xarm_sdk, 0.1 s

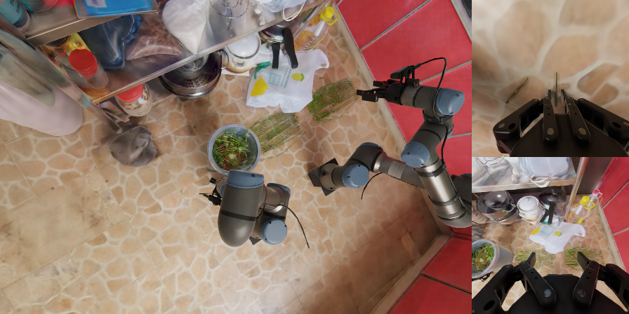R 374 -316 582, 51 0 -86, -2 -100 -1, 88. L 269 311 13, 5 -8 -100, 83 56 0, 23. Camera 415 509 1404, -4 -25 -97, -47 -85 24
right.set_servo_cartesian([373.7, -315.5, 581.9, -179.4, -30.7, -1.5])
right.set_gripper_position(850)
left.set_servo_cartesian([269.3, 310.6, 13.4, -179.8, 5.7, 123.9])
left.set_gripper_position(226)

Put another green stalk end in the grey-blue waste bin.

left.set_servo_cartesian([269.6, 310.8, 13.5, -179.8, 5.7, 123.9])
left.set_gripper_position(153)
